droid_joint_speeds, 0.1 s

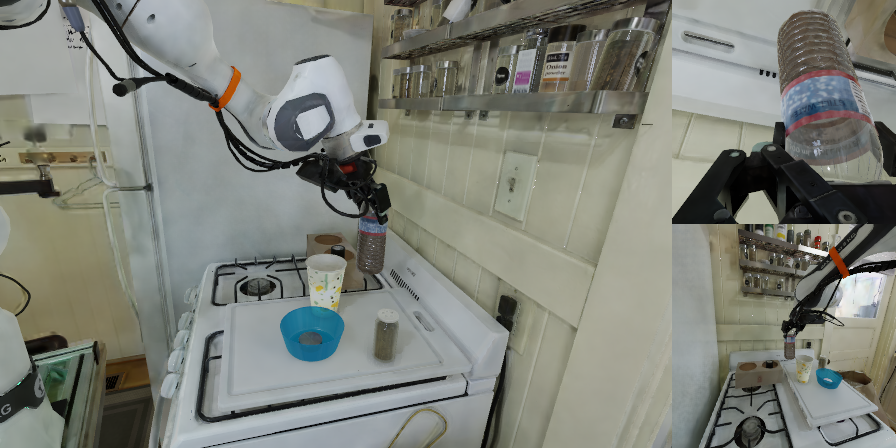R joints 0 5 5 -121 -3 154 3, 670 56 272, 47 2 -88, -6 100 -1, 63. Camera 245 -545 504, 45 83 -33, 88 -47 4

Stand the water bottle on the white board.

[-0.05, 0.05, -0.03, -0.08, 0.02, 0.13, -0.03, 0.73]
